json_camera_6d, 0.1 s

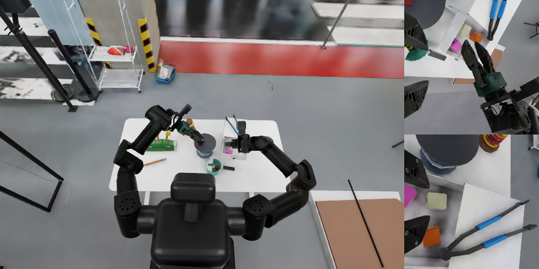R 190 63 1357, -15 6 99, 99 -1 15, 45. L 5 33 1241, 79 51 34, 12 41 -90, 49. Camera 1339, 2 -55 -83
{"right": {"position": [0.190, 0.063, 1.357], "rotation": [-0.015, -0.998, 0.056, 0.988, -0.006, 0.154], "gripper": 0.045}, "left": {"position": [0.005, 0.033, 1.241], "rotation": [0.596, -0.758, -0.264, 0.120, 0.410, -0.904], "gripper": 0.049}}

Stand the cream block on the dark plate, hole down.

{"right": {"position": [0.186, 0.067, 1.371], "rotation": [-0.015, -0.998, 0.061, 0.988, -0.005, 0.156], "gripper": 0.043}, "left": {"position": [0.005, 0.033, 1.241], "rotation": [0.596, -0.759, -0.262, 0.122, 0.409, -0.904], "gripper": 0.050}}
